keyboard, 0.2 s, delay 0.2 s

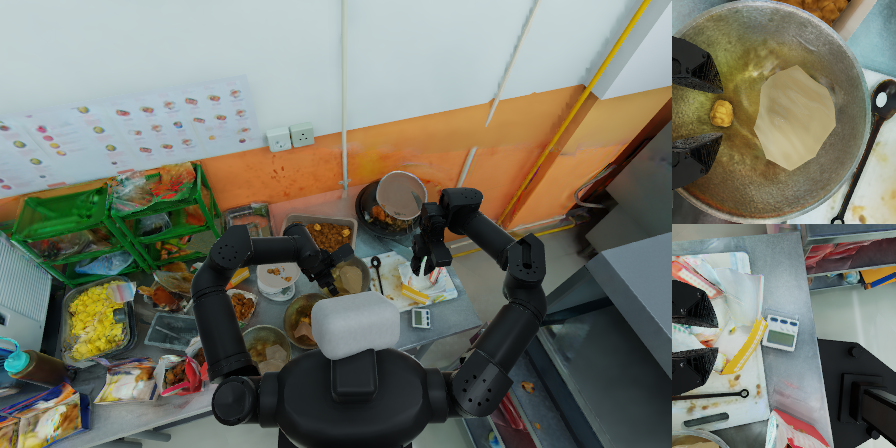R 277 1073 531, 2 97 -22, -99 0 -12, 19. L -25 1222 551, 22 97 11, 47 -1 -88, 39. Camera 1268, -1 83 56, 100 1 0

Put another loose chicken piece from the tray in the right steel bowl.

L> a21 r23 w45 i5 q9 l4
